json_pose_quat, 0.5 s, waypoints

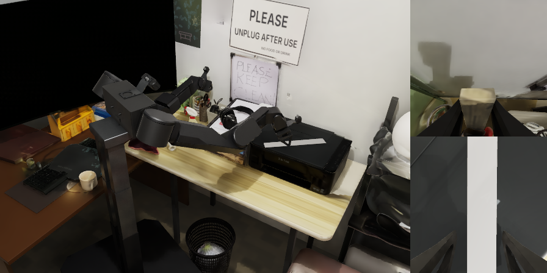R 686 -250 175, 38 -21 -90, -47 -88 0, 58. L 686 390 203, 77 27 -57, 36 -93 5, 32. Camera -548 -1258 1255, 49 67 -56, 81 -59 0
{"right": {"position": [0.686, -0.250, 0.175], "rotation": [0.055, 0.946, -0.239, 0.213], "gripper": 0.058}, "left": {"position": [0.686, 0.390, 0.203], "rotation": [0.066, -0.869, -0.174, -0.458], "gripper": 0.032}}

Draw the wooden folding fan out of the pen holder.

{"right": {"position": [0.679, -0.246, 0.209], "rotation": [0.046, 0.949, -0.226, 0.216], "gripper": 0.059}, "left": {"position": [0.691, 0.394, 0.242], "rotation": [0.070, -0.860, -0.172, -0.475], "gripper": 0.000}}
